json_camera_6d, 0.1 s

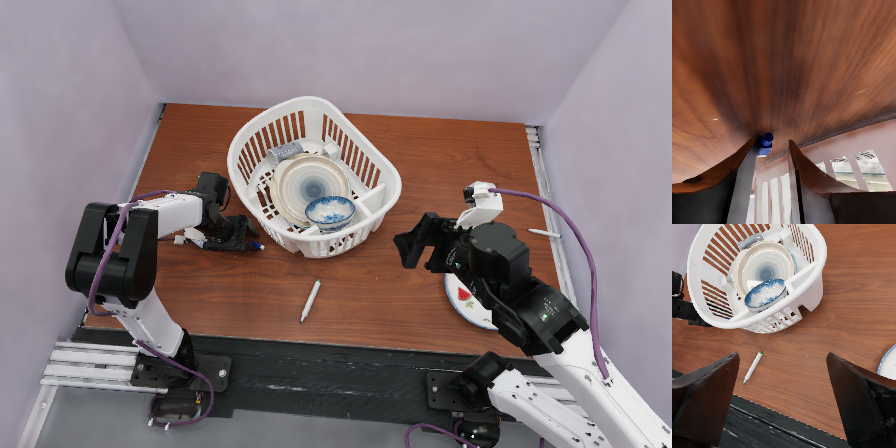R 152 26 713, -35 -54 77, 90 6 44, 87. L -209 46 994, 21 34 92, 6 -94 34, 31. Camera 906, 1 -49 -87
{"right": {"position": [0.152, 0.026, 0.713], "rotation": [0.280, -0.841, -0.463, 0.895, 0.055, 0.442], "gripper": 0.087}, "left": {"position": [-0.209, 0.046, 0.994], "rotation": [-0.977, 0.016, 0.213, 0.059, -0.939, 0.338], "gripper": 0.031}}

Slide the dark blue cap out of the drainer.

{"right": {"position": [0.152, 0.026, 0.713], "rotation": [0.281, -0.840, -0.464, 0.895, 0.055, 0.442], "gripper": 0.087}, "left": {"position": [-0.211, 0.056, 0.997], "rotation": [-0.980, 0.013, 0.199, 0.059, -0.934, 0.351], "gripper": 0.023}}
